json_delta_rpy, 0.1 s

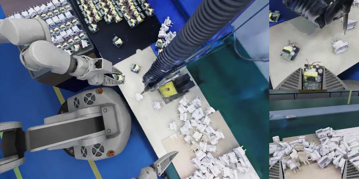R 511 -228 133, 90 -1 -44, -1 -100 0, 119. L 346 198 75, 54 -10 -83, -20 -98 -1, 38. Base. Camera 387 35 710, 3 15 -99, 98 -21 0

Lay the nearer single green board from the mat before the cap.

{"left": {"position": {"x": -1.3, "y": -5.6, "z": -3.4}, "rotation": {"roll": 0.0, "pitch": 0.2, "yaw": 1.4}, "grip": 0.22}}
